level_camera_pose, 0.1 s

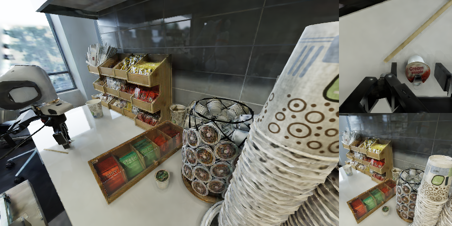R -491 387 447, 0 100 -1, -55 1 83, 57. Camera 414, -1 47 88, 100 2 0
R377597362500600499445501583057

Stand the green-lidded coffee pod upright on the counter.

R379583361501600500445500584068
